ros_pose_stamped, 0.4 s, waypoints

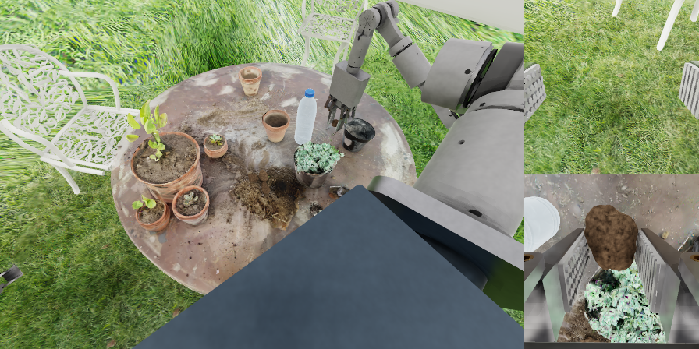R 404 -614 187, -1 -1 -100, -100 1 1, 31. L 602 450 41, 73 2 -68, 2 -100 -1, 81. Base. Head -36 54. Camera 47 -36 777, 46 -35 -82, -59 -81 1
right_pose: {position: {x: 0.4037, y: -0.6141, z: 0.1869}, orientation: {x: 0.704, y: -0.710, z: 0.001, w: 0.005}}
right_gripper: {position: 0.0314}
left_pose: {position: {x: 0.6016, y: 0.4500, z: 0.0413}, orientation: {x: -0.917, y: -0.007, z: -0.400, w: 0.008}}
left_gripper: {position: 0.0805}
base: {forward: 0.0000, left: 0.0000, turn_left: 0.000}
head: {pan: -0.620, tilt: 0.949}

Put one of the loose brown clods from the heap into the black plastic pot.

right_pose: {position: {x: 0.3988, y: -0.7487, z: 0.1568}, orientation: {x: 0.705, y: -0.709, z: 0.000, w: 0.003}}
right_gripper: {position: 0.0289}
left_pose: {position: {x: 0.6017, y: 0.4498, z: 0.0413}, orientation: {x: -0.917, y: -0.006, z: -0.400, w: 0.008}}
